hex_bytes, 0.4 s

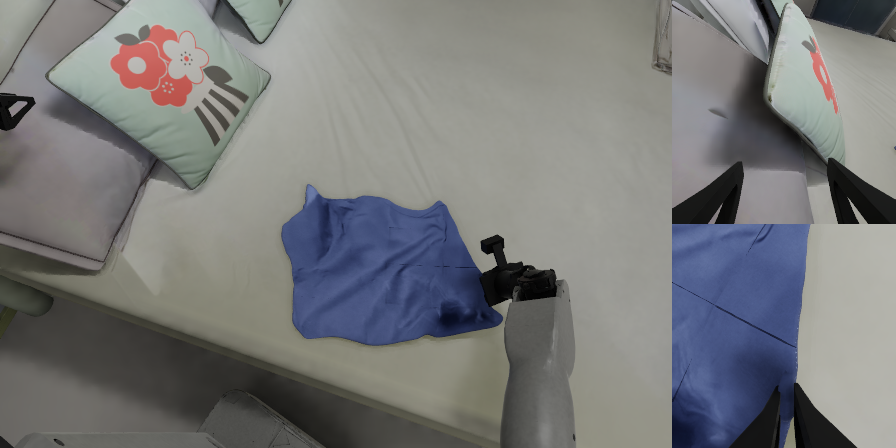R 344 1042 321, -19 90 38, 93 4 37, 9. L -655 787 629, 49 46 74, 87 -28 -41, 61. Base. Camera 1109, 0 91 41, 100 0 0

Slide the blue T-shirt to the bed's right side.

3D4A885EF6B38789E5FFF8627DB8077FB80681853F800800800
